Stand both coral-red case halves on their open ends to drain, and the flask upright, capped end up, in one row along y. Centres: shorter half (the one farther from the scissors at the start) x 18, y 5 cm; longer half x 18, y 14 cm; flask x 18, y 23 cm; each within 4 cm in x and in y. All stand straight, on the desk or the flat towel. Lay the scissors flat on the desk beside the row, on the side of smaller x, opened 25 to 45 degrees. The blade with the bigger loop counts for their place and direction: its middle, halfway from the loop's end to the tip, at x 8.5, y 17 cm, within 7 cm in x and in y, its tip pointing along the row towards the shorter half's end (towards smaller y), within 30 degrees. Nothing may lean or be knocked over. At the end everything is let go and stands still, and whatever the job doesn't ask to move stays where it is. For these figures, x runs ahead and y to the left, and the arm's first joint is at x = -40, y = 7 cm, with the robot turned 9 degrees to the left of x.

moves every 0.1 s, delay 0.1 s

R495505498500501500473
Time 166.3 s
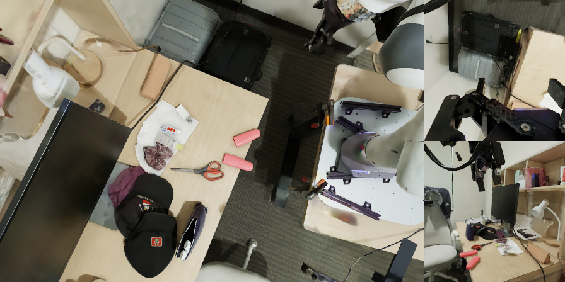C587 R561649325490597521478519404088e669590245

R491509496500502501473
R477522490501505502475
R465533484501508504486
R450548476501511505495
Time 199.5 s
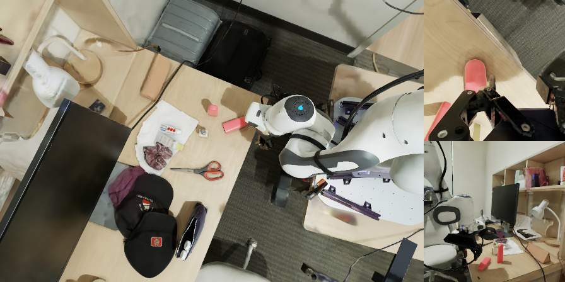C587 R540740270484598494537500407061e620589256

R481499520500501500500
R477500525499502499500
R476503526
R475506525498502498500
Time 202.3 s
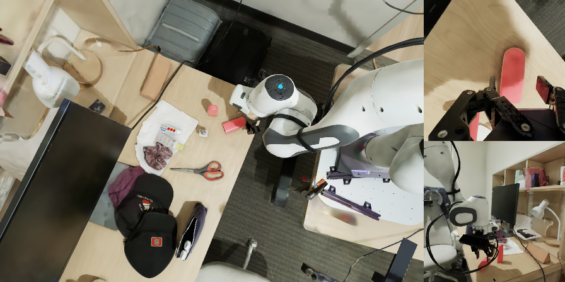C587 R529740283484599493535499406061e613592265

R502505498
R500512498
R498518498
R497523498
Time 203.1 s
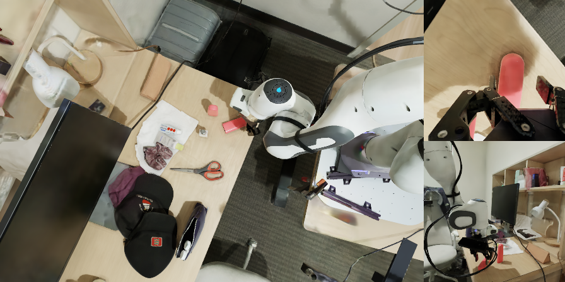C587 R530745282486599493535499406061e610594267

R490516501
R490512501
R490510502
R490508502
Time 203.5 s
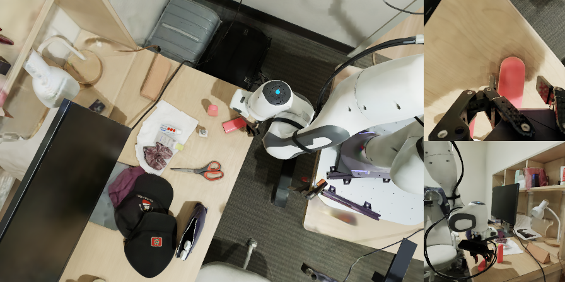C587 R530747282486599493535499406061e608595268

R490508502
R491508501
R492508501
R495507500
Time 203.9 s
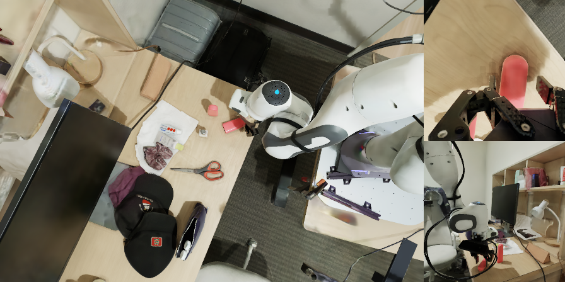C587 R529748282485599494535499406061e607596269

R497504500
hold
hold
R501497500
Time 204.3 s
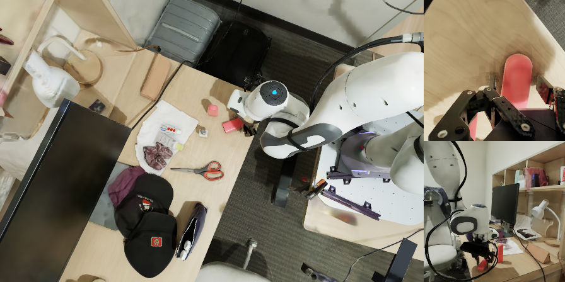C587 R527750282484599493535499406061e605597270

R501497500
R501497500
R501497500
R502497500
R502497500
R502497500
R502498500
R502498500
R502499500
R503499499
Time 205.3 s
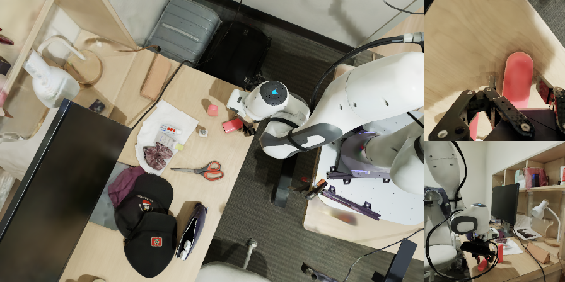C587 R527750283484598494535500406061e605597270

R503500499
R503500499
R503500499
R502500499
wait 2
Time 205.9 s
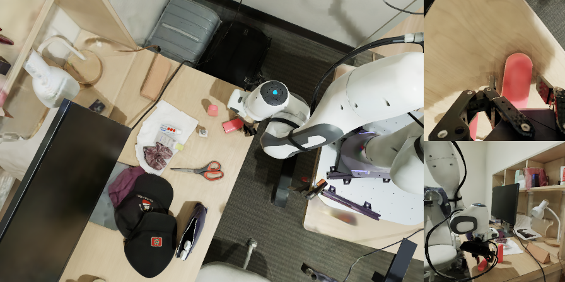C587 R527750283484599494535500406061e605597270

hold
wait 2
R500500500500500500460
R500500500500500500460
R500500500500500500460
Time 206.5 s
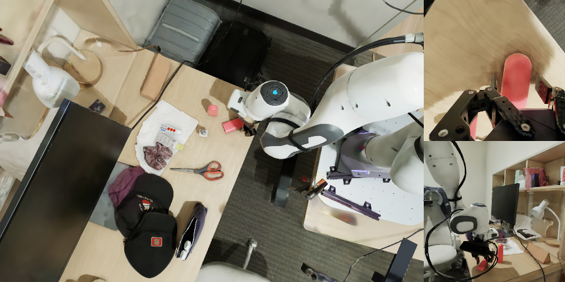C587 R528749282484599494535499406059e605597270

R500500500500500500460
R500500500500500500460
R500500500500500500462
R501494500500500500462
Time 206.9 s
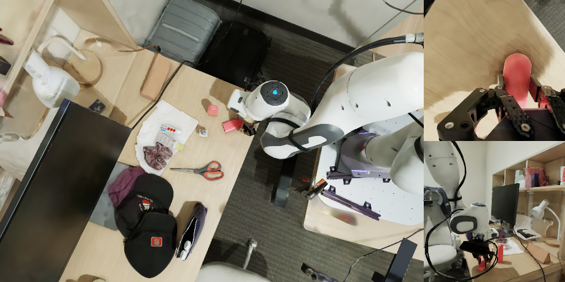C587 R528749282484599494535499406038e606597269

R501488500501501500462
R505477501502506497490
R509468502503510494490
R516465504503518488490
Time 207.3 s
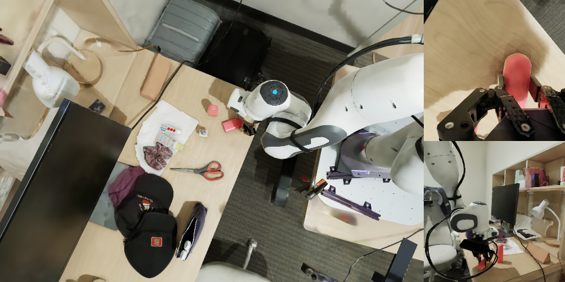C587 R528747283486599494532499405038e608595267

R520464505504524485490
R521469508503531481490
R519474510502536478490
R513481513500539475490
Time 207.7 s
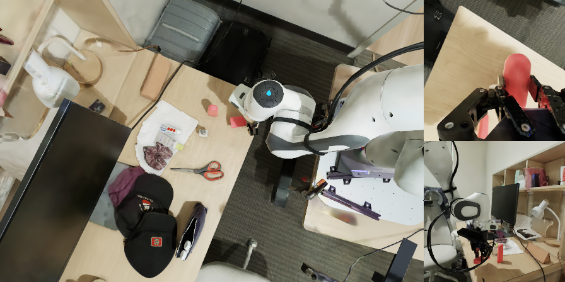C587 R535738283500600499512499401038e615591261

R508486516497541474490
R500491518493542474490
R493496519490543474490
R483502518485544476490
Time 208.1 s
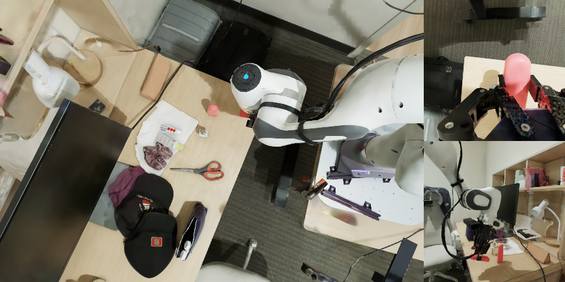C587 R543729288527596492466501406038e614591263

R476505519482545477490
R468507522478545479490
R463508523475545480490
R457508525472545483490
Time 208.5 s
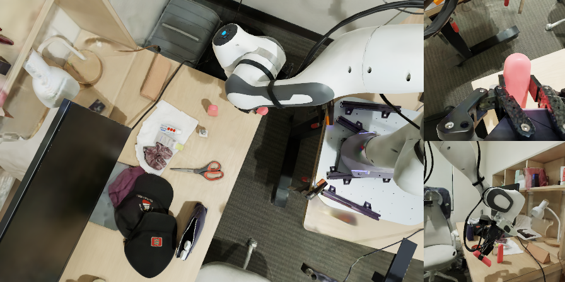C587 R542725293538585463428502431038e604599273

R453509526471545486490
R449509527469544490490
R448508527468544493490
R446508528467543496490
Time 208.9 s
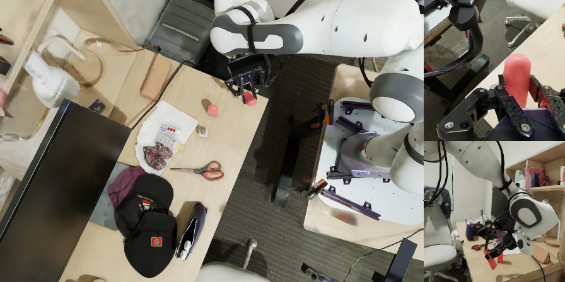C587 R533724299523565427404501471038e595612288

R446508529466542499490
R449508527469538502490
R452509525471535505490
R458509521476529506490
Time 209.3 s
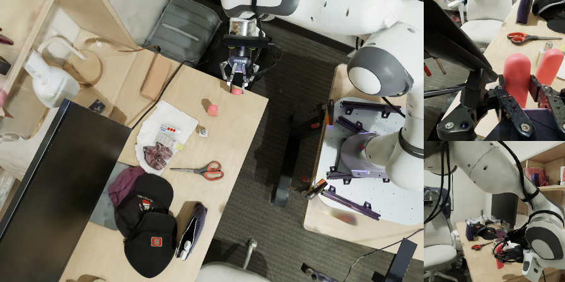C587 R522724306489540409401501512038e595624301

R463509518480524507490
R470509514486517506490
R475510511490512505490
R480509509493508504490
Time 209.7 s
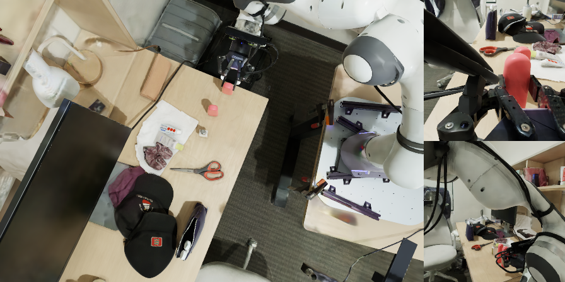C587 R515726310468523408406501533038e597630308

R483507508495506503490
R486506508496505502490
R487506509497505502490
R488506509497505502490
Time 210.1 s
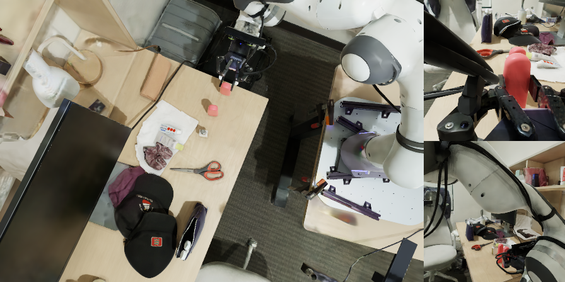C587 R513726310466520408406501535038e597632309

R489506508497505503490
R491507507498504502490
R493507506499503502490
R495506504
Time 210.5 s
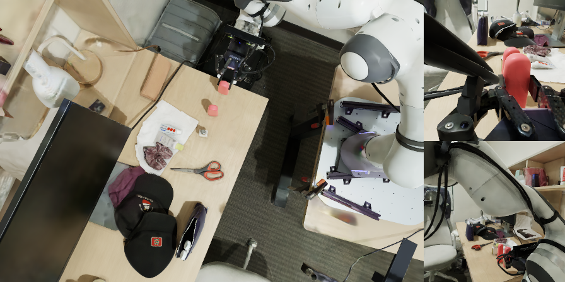C587 R512727311463517409408501538038e597634310

R497503501
hold
hold
R501498499
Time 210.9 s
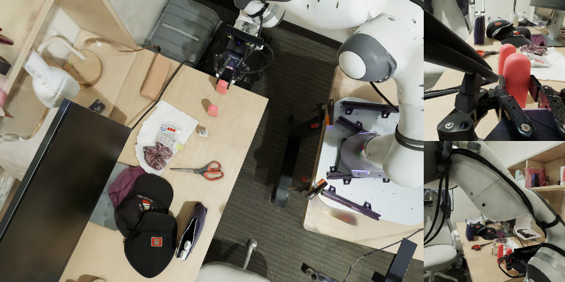C587 R510728312461517409408500539038e597635311

R502499499
R502499499
R502499499
R502499499
R502499499
R502499499
R502499498
R502500498
R502503498
R503507498
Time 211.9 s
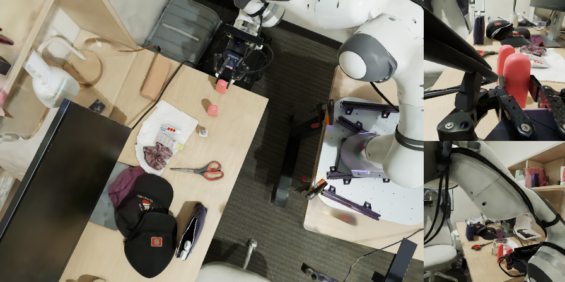C587 R510728312461517409408499539038e597635311

R503511498
R503514498
R502516498
R502518499
